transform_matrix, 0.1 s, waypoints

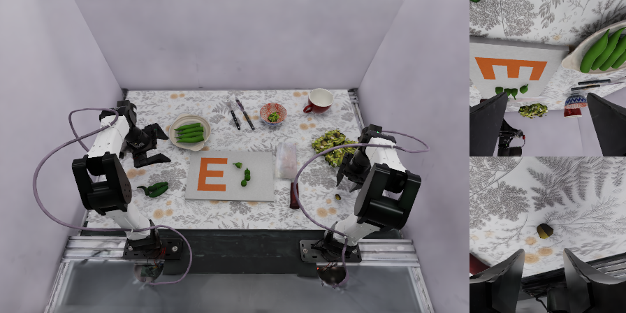R 222 -381 67, 5 -2 -100, -46 -89 -1, 44. L 329 284 134, 13 -26 -96, 97 24 7, 93. Camera -198 2 934, 53 2 -85, 2 -100 -2
right matrix: 0.885 -0.463 0.052 0.222 -0.463 -0.886 -0.015 -0.381 0.053 -0.011 -0.999 0.067; gripper: 0.044
left matrix: -0.207 0.969 0.135 0.329 0.935 0.237 -0.263 0.284 -0.286 0.072 -0.955 0.134; gripper: 0.093

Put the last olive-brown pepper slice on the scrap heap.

right matrix: 0.886 -0.460 0.058 0.213 -0.459 -0.888 -0.032 -0.378 0.066 0.002 -0.998 0.056
left matrix: -0.206 0.970 0.127 0.330 0.937 0.233 -0.259 0.283 -0.281 0.066 -0.958 0.134
